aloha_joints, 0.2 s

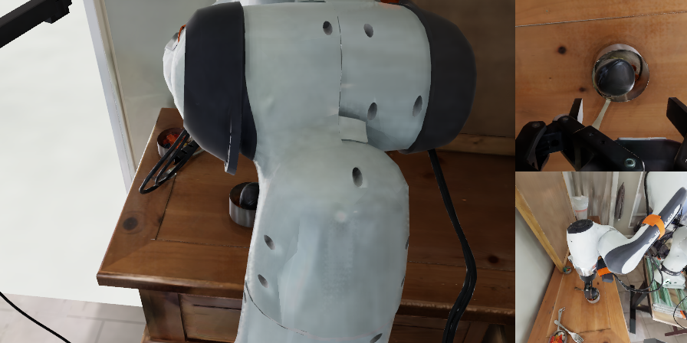R joints 6 14 27 -119 -11 132 24, 492 304 123, 2 -1 -100, -28 96 -1, 86. Camera -209 -83 850, 64 35 -68, 46 -89 -1
[0.112, 0.252, 0.463, -2.085, -0.187, 2.301, 0.417, 0.99]

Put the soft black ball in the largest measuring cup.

[0.095, 0.249, 0.479, -2.075, -0.164, 2.274, 0.383, 1.00]
